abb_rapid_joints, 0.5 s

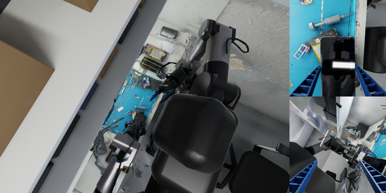R joints -33 -85 102 -113 147 71 146, 166 -120 195, 30 94 17, 50 0 -87, 98. L joints -51 54 -71 -135 -126 -68 -94, 205 51 28, 2 -35 -94, -100 -7 0, 76. Camera 180 -3 940, 7 -14 -99, -89 -45 0
T_ROB_R: MoveAbsJ [-32.7,-85.4,101.6,-113.1,147.1,71.1,145.6], vmax, fine, tool0;
T_ROB_R: g_MoveTo 97.9;
T_ROB_L: MoveAbsJ [-51.0,54.2,-70.7,-135.2,-126.2,-68.4,-94.2], vmax, fine, tool0;
T_ROB_L: g_MoveTo 76.0;

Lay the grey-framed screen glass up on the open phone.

T_ROB_R: g_MoveTo 97.5;
T_ROB_L: MoveAbsJ [-50.3,53.8,-71.5,-134.4,-127.4,-67.8,-93.7], vmax, fine, tool0;
T_ROB_L: g_MoveTo 65.6;
